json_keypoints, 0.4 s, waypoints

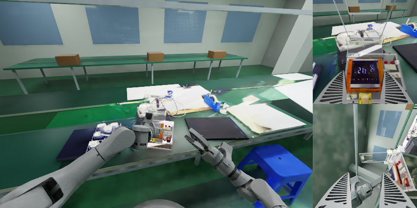R 386 -150 212, 62 70 35, 46 4 -89, 89. L 508 49 146, 81 -11 -58, -15 -99 -2, 104. Base. Camera -118 26 685, 87 0 -50, 0 -100 1
{"right": {"points": [311.3, -233.9, 169.6, 360.8, -151.7, 259.9, 410.8, -147.8, 163.6]}, "left": {"points": [410.6, 62.4, 215.7, 498.4, -12.2, 145.1, 516.9, 110.5, 147.5]}, "base": [0.0, 0.0, 0.000]}

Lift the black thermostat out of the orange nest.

{"right": {"points": [311.6, -233.8, 170.2, 360.3, -150.9, 260.3, 411.2, -147.8, 164.2]}, "left": {"points": [425.0, 59.0, 205.0, 514.0, -16.4, 136.0, 532.3, 108.1, 138.4]}, "base": [-0.4, -0.4, 0.000]}
